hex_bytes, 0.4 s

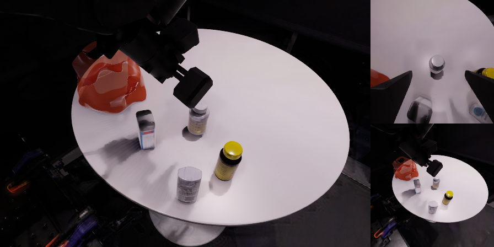R 13 292 369, 47 79 39, 65 0 -76, 86. Camera 478, 4 75 66, 100 -6 0

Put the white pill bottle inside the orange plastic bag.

769857ABA7DE75D824000
